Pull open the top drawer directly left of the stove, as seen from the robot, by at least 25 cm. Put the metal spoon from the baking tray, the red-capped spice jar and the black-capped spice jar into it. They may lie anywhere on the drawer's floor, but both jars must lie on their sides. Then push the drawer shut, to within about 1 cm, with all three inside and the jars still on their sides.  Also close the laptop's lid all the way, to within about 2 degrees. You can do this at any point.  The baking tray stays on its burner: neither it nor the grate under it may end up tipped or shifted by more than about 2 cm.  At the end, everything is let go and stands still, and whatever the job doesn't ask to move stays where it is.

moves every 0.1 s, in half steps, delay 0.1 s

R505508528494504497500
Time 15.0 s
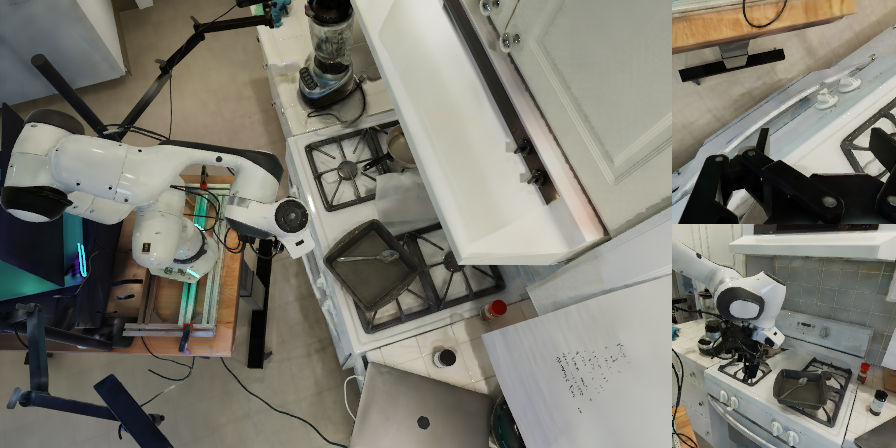C571 R460806353484594529526476594086e358702347

R510516554492508494500
R517524581489512491500
R516526595485516490500
R515524591486516488500
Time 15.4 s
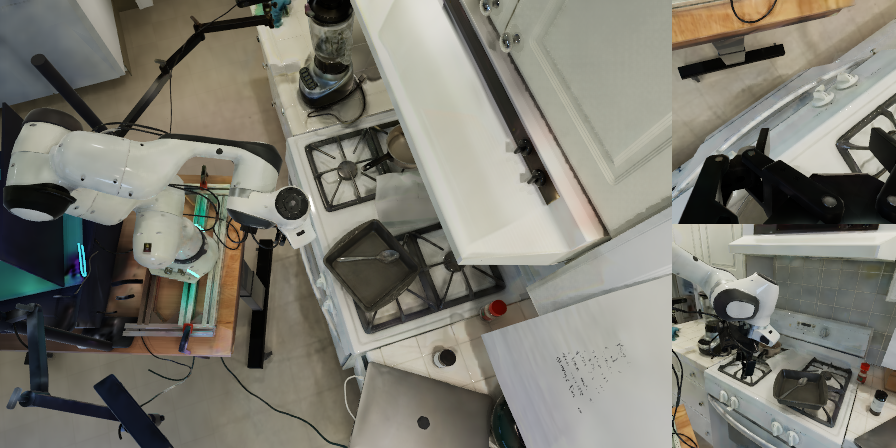C571 R462808360486596525528479594086e358702347

R514524589486518488500
R515522588486518488500
R515522585486518488500
R516524587486518488500
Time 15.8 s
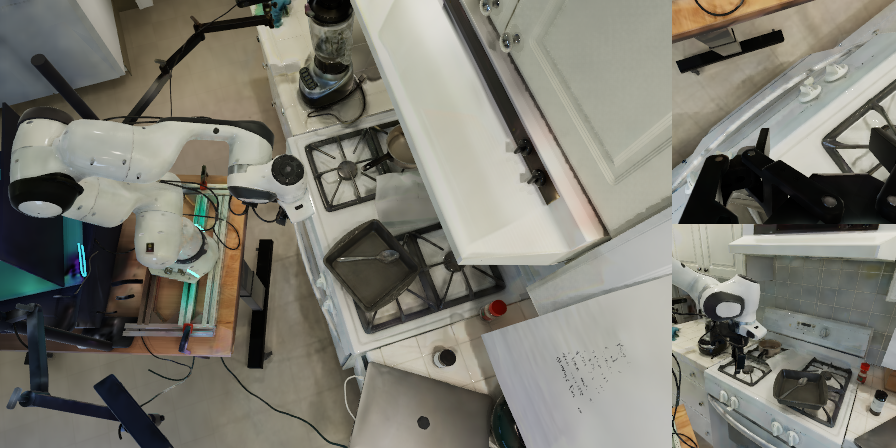C571 R464812374493598518533485593086e358702349

R518526588486518488500
R519528587488518490500
R521530588489516491500
R522528592489518491500
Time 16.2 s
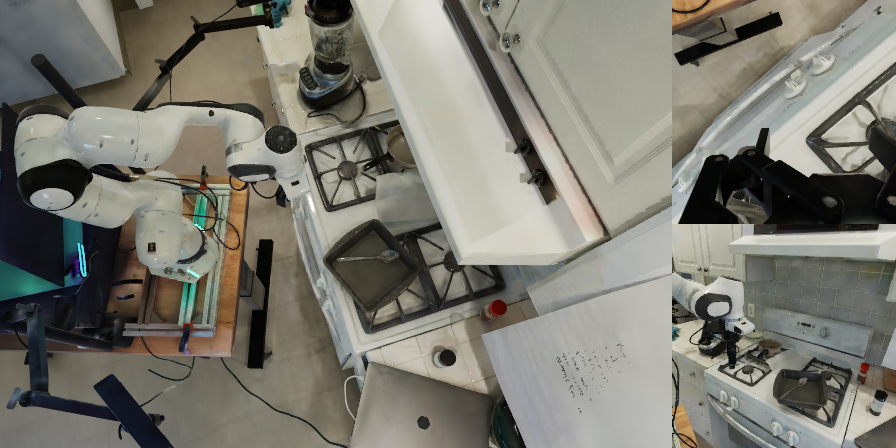C571 R466815387500599511539490592086e360701351

R523526591489516491500
R525524595489516491500
R525526595486516491500
R525526590486516491500
